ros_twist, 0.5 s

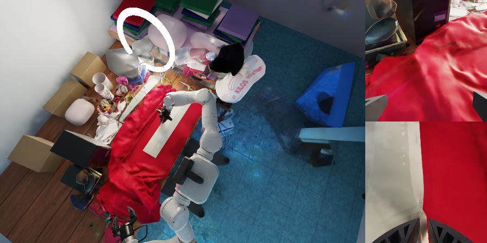R 412 -247 44, 6 61 -79, 99 -10 0, 9. L 259 411 272, 75 -30 -59, -37 -93 0, 90. Camera 88 -23 1310, 13 -24 -96, -87 -50 1

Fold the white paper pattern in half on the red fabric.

right_twist: {linear: {x: 0.004, y: -0.001, z: -0.012}, angular: {x: 0.00, y: 0.00, z: 0.00}}
right_gripper: {position: 0.000}
left_twist: {linear: {x: 0.000, y: 0.000, z: 0.000}, angular: {x: 0.00, y: 0.00, z: 0.00}}
left_gripper: {position: 0.090}
